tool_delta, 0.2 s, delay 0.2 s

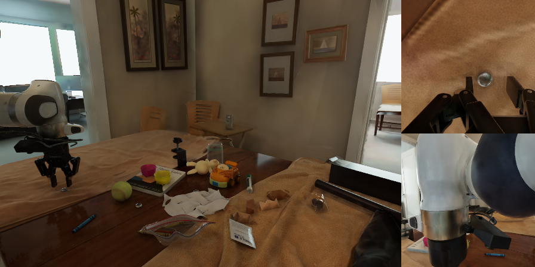R -481 383 752, 0 100 -2, -100 0 -4, 47. Camera 415, 0 26 96, 100 1 0

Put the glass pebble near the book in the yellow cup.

R497498514500498500501
